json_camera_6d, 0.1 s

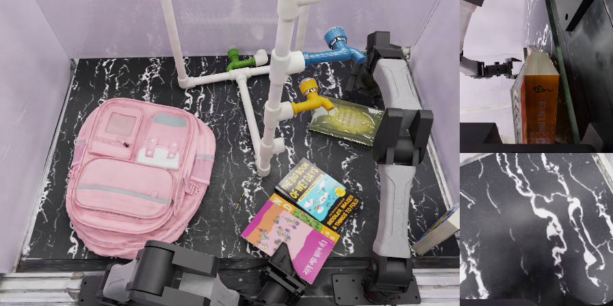R 415 -168 1177, 21 9 97, 92 33 -23, 71. L 124 234 914, 58 -59 56, -11 63 77, 30. Camera 953, -3 -51 -86
{"right": {"position": [0.415, -0.168, 1.177], "rotation": [0.344, -0.939, 0.016, 0.916, 0.332, -0.227], "gripper": 0.071}, "left": {"position": [0.124, 0.234, 0.914], "rotation": [0.805, 0.511, -0.300, -0.112, 0.628, 0.770], "gripper": 0.030}}

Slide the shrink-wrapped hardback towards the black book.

{"right": {"position": [0.409, -0.150, 1.163], "rotation": [0.340, -0.940, 0.036, 0.918, 0.323, -0.230], "gripper": 0.071}, "left": {"position": [0.136, 0.221, 0.920], "rotation": [0.802, 0.509, -0.312, -0.098, 0.628, 0.772], "gripper": 0.000}}
